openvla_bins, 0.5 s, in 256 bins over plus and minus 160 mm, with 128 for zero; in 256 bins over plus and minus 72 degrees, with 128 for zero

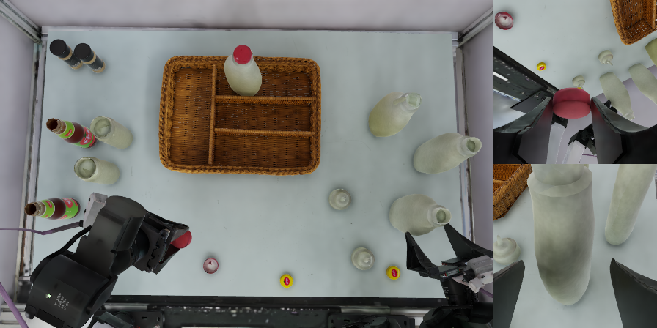R 404 151 853, -26 -95 18, 97 -25 6, 84. L -129 133 704, 25 -13 96, 42 -88 -23, 37. Camera 1008, 0 -11 -99

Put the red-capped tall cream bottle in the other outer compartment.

126 114 155 127 128 126 255 128 128 128 128 128 128 80
